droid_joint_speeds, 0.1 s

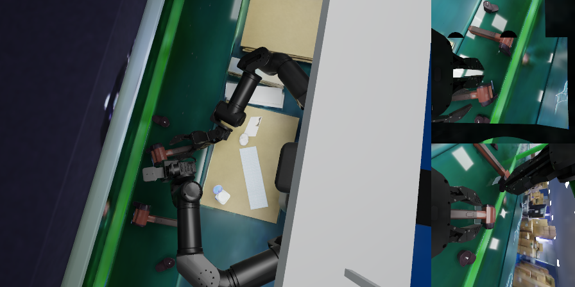R joints -67 -51 103 -115 -75 -4 -39, 529 -35 94, 78 45 -43, 50 -87 1, 59. L joints 73 148 70 -107 163 -9 77, 533 83 175, 36 13 -92, 34 -94 0, 16. Camera 297 104 1308, 4 -17 -98, -98 -22 0

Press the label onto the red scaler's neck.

[-0.04, -0.04, -0.01, -0.06, -0.03, 0.03, -0.01, 0.45, 0.00, 0.00, 0.00, 0.00, 0.00, 0.00, 0.00, 0.84]
